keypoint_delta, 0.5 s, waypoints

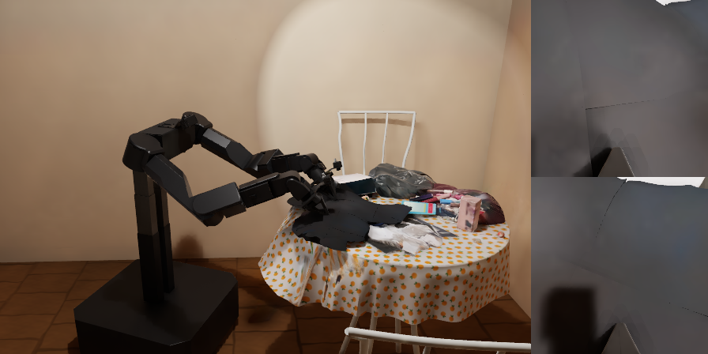R 215 724 1609, 71 70 -6, -8 0 -100, 0. L 260 713 1727, 55 70 -46, -54 -12 -83, 0. Base. Camera 792, 0 34 94, 100 0 0

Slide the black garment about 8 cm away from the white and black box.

R499484498490508500490508500 L499478501490508502490508502 B500500499
